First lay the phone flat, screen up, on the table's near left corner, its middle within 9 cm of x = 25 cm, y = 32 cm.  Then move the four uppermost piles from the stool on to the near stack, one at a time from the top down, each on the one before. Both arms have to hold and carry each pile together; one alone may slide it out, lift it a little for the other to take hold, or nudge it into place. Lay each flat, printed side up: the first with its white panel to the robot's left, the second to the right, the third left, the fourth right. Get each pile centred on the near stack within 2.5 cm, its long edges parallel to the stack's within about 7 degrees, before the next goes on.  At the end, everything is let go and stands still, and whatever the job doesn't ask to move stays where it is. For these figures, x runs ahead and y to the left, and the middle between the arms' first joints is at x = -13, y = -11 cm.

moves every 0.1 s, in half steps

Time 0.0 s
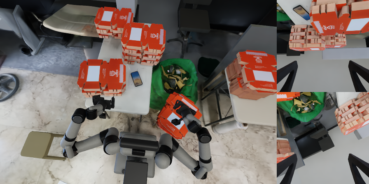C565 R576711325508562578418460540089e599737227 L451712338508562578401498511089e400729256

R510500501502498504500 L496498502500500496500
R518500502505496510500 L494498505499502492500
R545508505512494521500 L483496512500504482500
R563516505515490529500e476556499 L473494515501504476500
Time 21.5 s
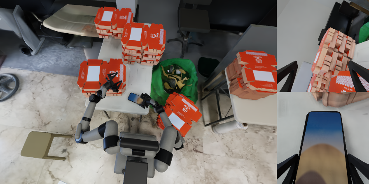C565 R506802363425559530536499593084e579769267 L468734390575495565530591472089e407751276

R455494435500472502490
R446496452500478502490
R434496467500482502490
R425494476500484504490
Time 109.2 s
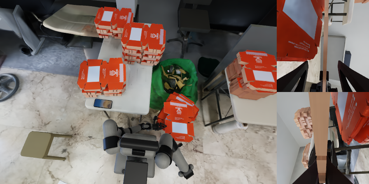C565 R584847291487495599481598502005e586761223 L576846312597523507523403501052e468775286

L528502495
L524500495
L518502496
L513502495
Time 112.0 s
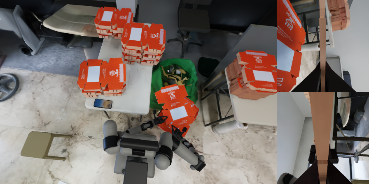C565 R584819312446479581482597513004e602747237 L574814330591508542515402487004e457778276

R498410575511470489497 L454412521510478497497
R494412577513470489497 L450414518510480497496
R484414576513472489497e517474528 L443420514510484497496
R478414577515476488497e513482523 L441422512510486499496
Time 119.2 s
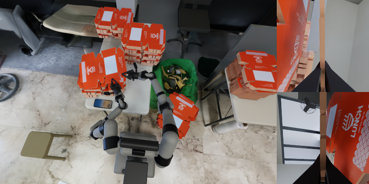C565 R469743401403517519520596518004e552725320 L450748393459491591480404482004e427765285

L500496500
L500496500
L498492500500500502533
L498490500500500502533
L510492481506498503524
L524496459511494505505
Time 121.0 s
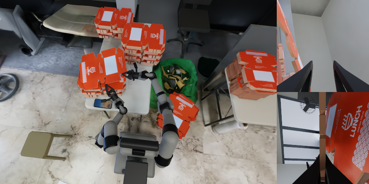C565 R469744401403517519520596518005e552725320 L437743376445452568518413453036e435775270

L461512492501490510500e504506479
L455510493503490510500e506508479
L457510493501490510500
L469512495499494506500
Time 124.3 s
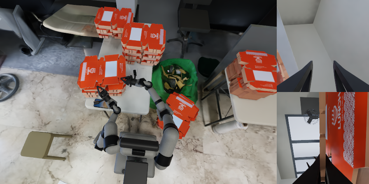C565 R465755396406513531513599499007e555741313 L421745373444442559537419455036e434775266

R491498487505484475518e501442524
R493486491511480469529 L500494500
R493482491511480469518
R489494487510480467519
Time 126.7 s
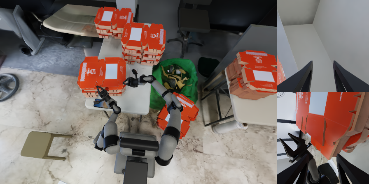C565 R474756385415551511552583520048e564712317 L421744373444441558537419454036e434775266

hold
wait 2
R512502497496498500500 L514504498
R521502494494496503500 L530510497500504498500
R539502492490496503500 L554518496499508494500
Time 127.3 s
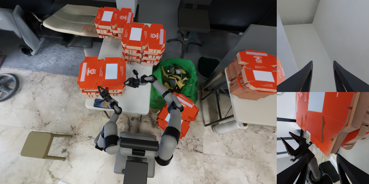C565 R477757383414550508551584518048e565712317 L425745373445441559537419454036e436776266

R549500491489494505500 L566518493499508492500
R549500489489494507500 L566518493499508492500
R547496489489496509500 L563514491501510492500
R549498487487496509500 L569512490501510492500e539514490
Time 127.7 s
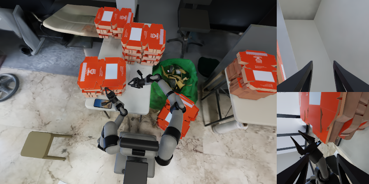C565 R485755381411546501545588513048e568712316 L437748372445443562530418451036e440777266

R553496488487496509500 L571510490499510490500e543514489
R533498492492498505500 L544514495497508492500
R531496493495498507500 L546512497497510492500
R537486490493498513500 L562508495499512492500
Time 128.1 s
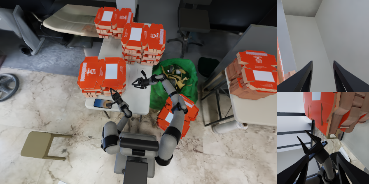C565 R493752379408538496538592508048e571712314 L450748370447446565522417449036e447779265

R549484493492500515500 L578506496499516490500
R536496496495500509500 L544502497499508494500
R532506495495500507505 L545502503500508496500e524504499
R535508490495500509506e517506490 L560502512498512496500e529504505
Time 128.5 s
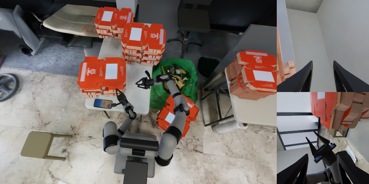C565 R501749378405530494530595504051e575714313 L461749369449447568516416448036e451780265

R547508489495502511500e523506487 L578500516498518496500
R538512494496502504500 L547500511498512496500
R531520493496502502500 L548502513496512498508
R531520491497500506500 L564504515496516502508
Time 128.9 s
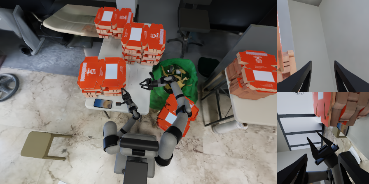C565 R508750377403525496525597501053e579715311 L473749372455449573511416447041e455780268

R543524487497502506500 L578502518496520502500
R531524491e515508488 L548500513496512500500
R530524495498504502508 L549502509496512502500
R534524500500506504508 L565506507496516504500
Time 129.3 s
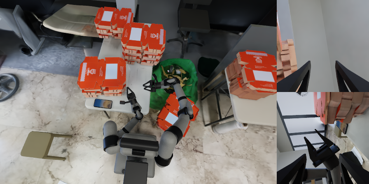C565 R515754376402521498521598499058e582718308 L484749374464449578508415448043e457780271

R544532501499510506505 L581508505495520507500
R532532497498506502500 L551502505496514504500
R528530497500506500500 L551506503498514504507e514502498
R530526501504508502500e520504482 L566512501497516506507e516502498
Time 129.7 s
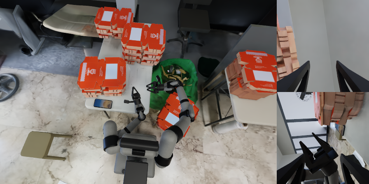C565 R522758377402517504517599499061e585722305 L496749374474448581507415448047e459780273

R541534504504512502500e522504480 L578516498495520509500
R530532499502508498500 L550512499495514507500
R526536495502508498508 L548510497497514506500
R528542495504508500508 L566512493497518510500
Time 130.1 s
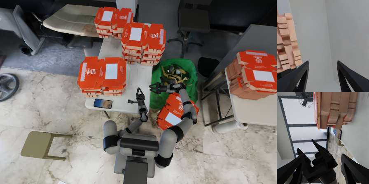C565 R528762378402516511516599500064e589723302 L505751374483448584507414449049e460779273

R538554494502510498505 L581520489495522513500
R528540495500508498500 L550512495497514508500
R528536497502510498500 L547512489499514510505
R530542499504512498500 L562518481500518514505e501500494
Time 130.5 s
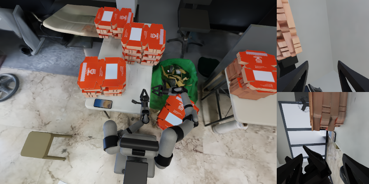C565 R534771377403516518517599501069e592726298 L519754371499447585508415448052e461779275

R538556496502514496500 L574526476498522516500e503500494
R542562495501516494500 L567530473496522517500
R542562499505518493500 L567534469496522519500
R536554500505516493500 L559534469498520518500
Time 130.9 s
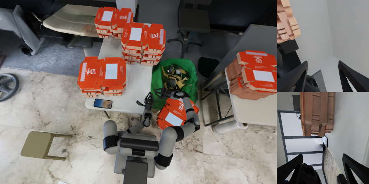C565 R542780378406519529520598501069e595729293 L531758366515449584510416447053e460779274

R536556498505516493500 L555532468500520518500
R538556498505518493500 L558534461500522518500
R536552496505516493500 L554536464500520516500
R536554494503516494500 L550536460500520518500
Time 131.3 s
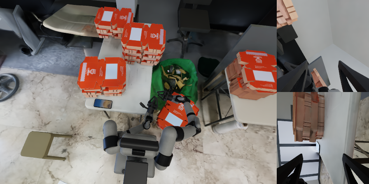C565 R550790378411521541524597502069e597733288 L542764360532451581513418445053e459778275

R536552494505518493500 L549536454502522518500
R533550492503516494500 L545536455502522518500e489500489
R535552490501518492500 L539540453502522518500e486502485
R539556492501520490500 L536542446502522516500
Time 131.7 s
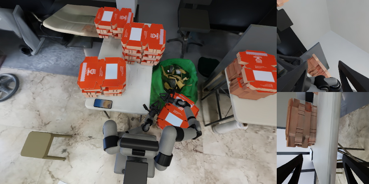C565 R558800378419523554529596503069e599736283 L551770350551453572514422439053e456778274

R537556488499518490500e507526469 L531542448502520516500
R530556483497518490500e504528467 L532546444502522516500
R528556483499518488500 L528548445504522518500
R526554481499518490500 L524546447504520518500
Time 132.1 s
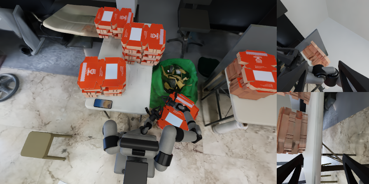C565 R565810376429527565536593500069e600740277 L557779340565458563514425436053e452777274

R522550481497518492500 L522548445504520516500
R514550480497516492500 L522550443504522516500
R510548481497516492500 L518552444502522518500
R505548475495516494500 L514550444502522516500
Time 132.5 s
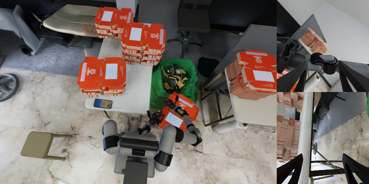C565 R569817374439530573540592496069e600743273 L561788329577464552513428432053e450776274

R501546474493516495500 L512550440504524516500e483498492
R503544474493516495500 L510552441504524516500e485498490
R501542472493516495500 L500556446502520516500
R501542470493516495500 L494562448500518516500
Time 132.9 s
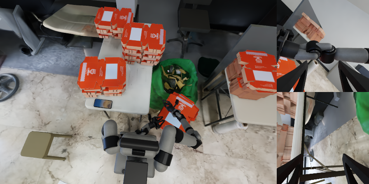C565 R570824371449533579542590489069e600745269 L562798319588471539509432427053e447775274

R501544468493516495500e496522466 L494566446500520516500
R499530476494510497500e495518476 L498542462499514510500
R501528474494512497500 L491542475499510510500
R507528475493518495500 L485556471498512514500
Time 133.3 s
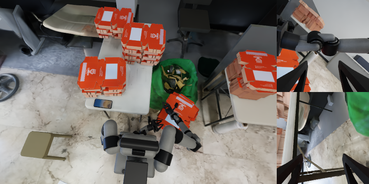C565 R571829367458536583543589483069e600748264 L561807312593478531508433427053e445775274

R506534467491520495500 L480572464496516519500
R499530470492512497500 L485550475497510512500
R497528468492512497500 L483544478497510510500e491500489
R502526468492516497500 L479554474497512512500e491500487
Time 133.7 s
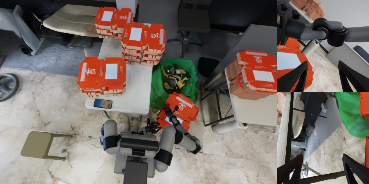C565 R573833362469540586543587476069e600749261 L557817308596487523508433426053e443774274

R499530458490518497500 L467570473496510517500
R496528464492512499500 L479550474495508511500
R497522470492510499500 L480542482495506509500
R501516474492512499500 L478540486495506509500
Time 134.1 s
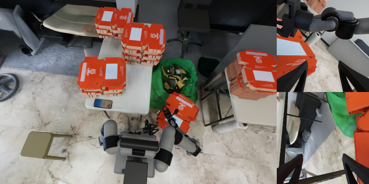C565 R574837357477543587542585468069e600750257 L553826304598494518509432427053e441774274

R497516472492512499500 L476542486495504511500
R495518470492510499500 L479536488497504508500
R495516476492508499500 L483530492497504506500
R496512480494506501500 L487524491499504506500
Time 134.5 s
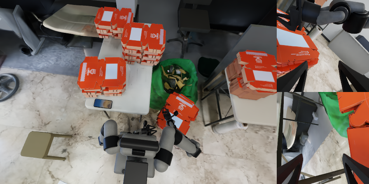C565 R574838354484546587540584463069e600751256 L550832302599499515510431428053e441774274

R496510484496504500500e496508486 L489520491499502506500
R496512482494504501500 L487518495
R498510486494504499500 L488518497496502504500
R497504490 L487518495
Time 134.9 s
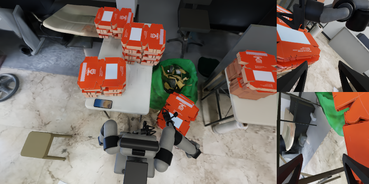C565 R574840352485548586539583460069e599751254 L548835302599501514511432428053e440774274

R499504490498504498500 L490516497498502504500
R499508488 L490514499
R497506490 L494510499
R497504494 L494508499
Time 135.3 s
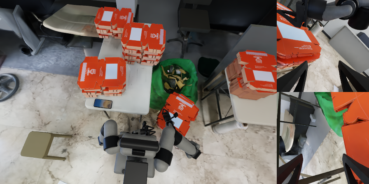C565 R574840351487548587538583460069e599751253 L547837301599502513511431428053e440774274

R498504496 L496504498
R497504494 L498502498
R497504494 L498502498
R498502496 L498504498
L498504498
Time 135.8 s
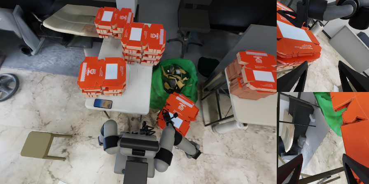C565 R574840350487549586538583459069e599752254 L547837301599502513511431428053e440773274

hold
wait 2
R497518525
R491534549498502500500
R490524551
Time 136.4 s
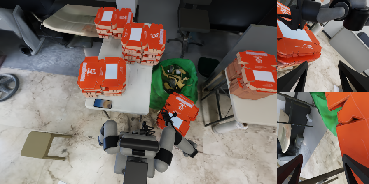C565 R574846353489551585538581456069e595756256 L547837301599503513511431428053e440773274

R487514562
R489526568
R492522553
R482512552
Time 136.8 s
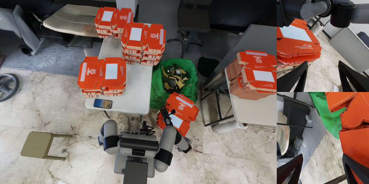C565 R572852363489552585538581456069e588762263 L547837301599503513511431428053e440773274

R486514554
R492514553504500504500
R487506544
R491506527
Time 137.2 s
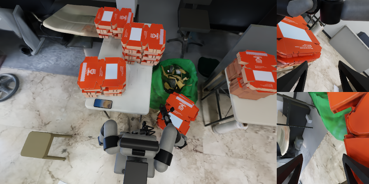C565 R571856369489552585538581456069e583765270 L547837301599503513511431428053e440773274

R493508513
R495504507
R494502505
R496502504
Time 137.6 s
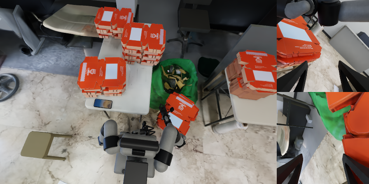C565 R571858369489551585538582456069e581766271 L547837301599503513511431428053e440773274

R498506500
R496504500e489510495
R496506498e491510493
R493510491
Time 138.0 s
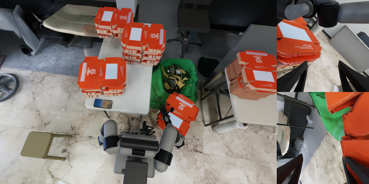C565 R572858370489550586538582457069e580767271 L547837301599503513511431428053e440773274

R493510491
R493510491
R495510490
R495510492
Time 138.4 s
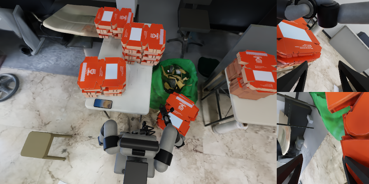C565 R571858370488549586538583458068e580767270 L547837301599503513511431428053e440773274

R493510491
R493510493
R493508493
R495508492
R493508493
R501502494
R507496493
R505498493
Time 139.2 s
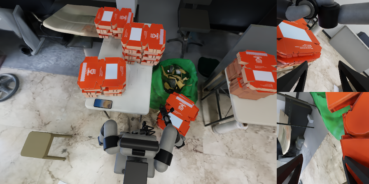C565 R571858369488549586538583459068e580767270 L547837301599503513511431428053e440773274

R509506491496502500500
R511512487494502499500
R518522478492504499500
R525530467488504497500
R530538459485506496500
R543536449485506496500
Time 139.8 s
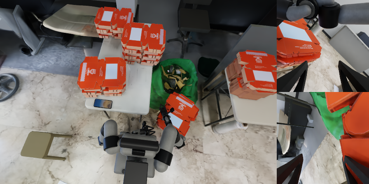C565 R572858369487549586538583458068e580767270 L547837301599503513511431428053e440773274

R556536442487506495500
R567534434487504495500
R569534432487506495500
R573534432485506496500
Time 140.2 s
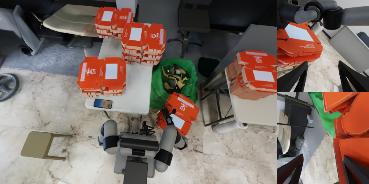C565 R577858365487549586538583458067e584766267 L547837301599503513511431428053e440773274

R571536432487506495500
R571534430487506495500e517496468
R500500500500500500500
R500500500500500500500
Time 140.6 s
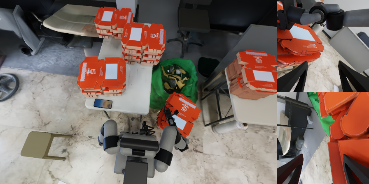C565 R582857363488549586538583459067e585765265 L547837301599503513511431428053e440773274

R494502499
R494500501
R494498505
R494466505
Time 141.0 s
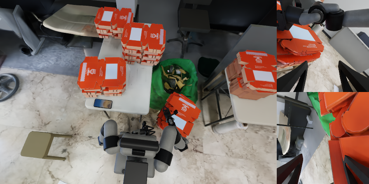C565 R580858363488549586538583458069e585766265 L547837301599503513511431428053e440773274

R496434504
R505440475
R518468446
R514494428
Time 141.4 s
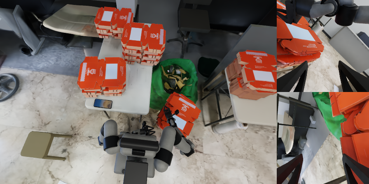C565 R580846360487547587537584460069e592760257 L546837301599503513511431428053e440773274

R509500451
R505490469e513488472
R504482477e511488473
R507488471
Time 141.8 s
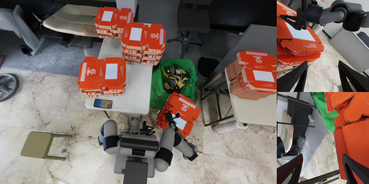C565 R581846350487550586537583458069e596757250 L546837301599503513511431428053e440773274

R509494475
R508490485
R507486493
R507486493
